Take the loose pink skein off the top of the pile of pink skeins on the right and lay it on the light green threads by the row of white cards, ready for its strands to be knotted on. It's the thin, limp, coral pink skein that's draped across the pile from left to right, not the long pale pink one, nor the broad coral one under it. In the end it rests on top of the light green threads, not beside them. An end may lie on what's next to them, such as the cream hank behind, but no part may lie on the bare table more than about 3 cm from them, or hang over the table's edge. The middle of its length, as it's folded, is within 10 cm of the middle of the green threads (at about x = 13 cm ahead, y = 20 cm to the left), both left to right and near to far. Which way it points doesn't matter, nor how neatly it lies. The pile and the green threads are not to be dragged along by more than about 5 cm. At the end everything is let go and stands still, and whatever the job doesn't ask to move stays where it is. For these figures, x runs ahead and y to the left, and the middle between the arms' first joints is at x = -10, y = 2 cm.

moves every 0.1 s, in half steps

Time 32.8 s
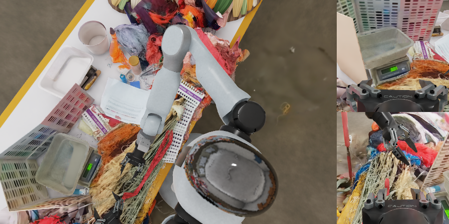C577 R449767234455551427411480540054e510676358 L424765214446559561574498567101e534691118

R503500498
R503500498
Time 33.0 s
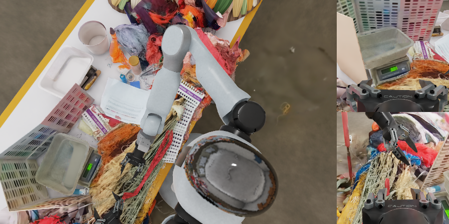C577 R449767234455551427411480540054e510676358 L424765214446559561574498567101e534691118

R503500498
hold
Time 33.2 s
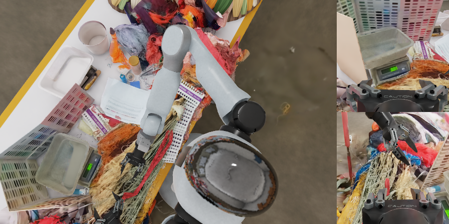C577 R449767234455551427411480540054e510676358 L424765214446559561574498567101e534691118

hold
hold
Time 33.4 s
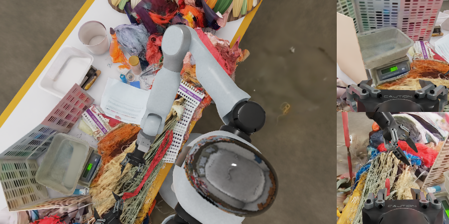C577 R449767234456551427411480540054e510676358 L424765214446559561574498567101e534691118

hold
hold
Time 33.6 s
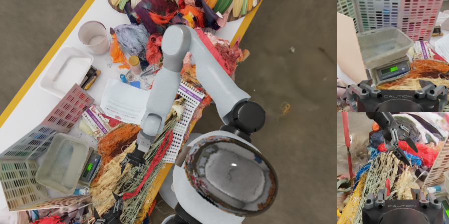C577 R449767234456551427411480540054e510676358 L424765214446559561574498567101e534691118

hold
hold
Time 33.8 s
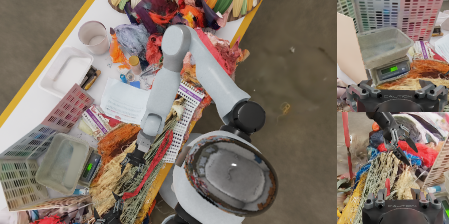C577 R449767234456551427411480540054e510676358 L424765214446559561574498567101e534691118

hold
hold
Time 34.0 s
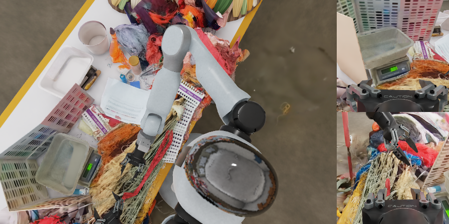C577 R449767234456551427411480540054e510676358 L424765214446559561574498567101e534691118

done
